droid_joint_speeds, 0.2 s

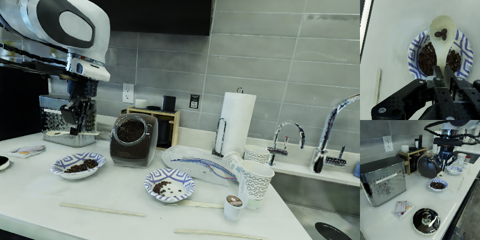R joints 22 -2 -1 -129 10 126 66, 461 209 152, -10 13 -99, 78 62 0, 10. Camera 267 -280 301, 84 51 -18, 54 -84 11

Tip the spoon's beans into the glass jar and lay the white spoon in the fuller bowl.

[-0.12, -0.01, -0.09, 0.10, -0.10, -0.03, 0.32, 1.00]
